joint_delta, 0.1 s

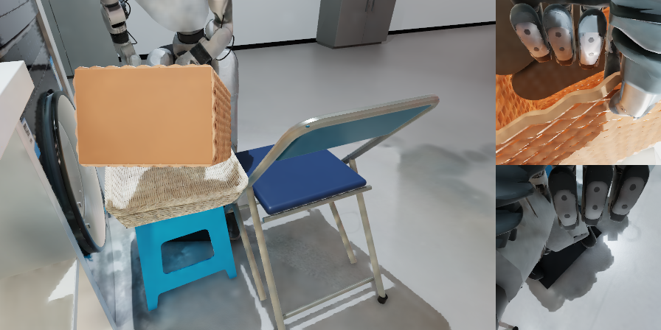R joints -1 -26 29 58 -17 -30 -24, -190 -142 167, -44 74 -51, -42 33 85, 90, tips -35 -58 129, -40 -171 116, -7 -90 78, 6 -95 73, 20 -99 74. L joints -35 0 -49 25 -91 -68 -11, 190 70 355, 72 6 69, 68 11 -73, 8, tips -1 85 134, -2 107 134, 3 91 84, 15 95 78, 26 99 74. Camera 894 293 615, -83 -6 -56, -7 100 0

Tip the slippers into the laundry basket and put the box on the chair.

L545530472453518498395492t500500500i500500500
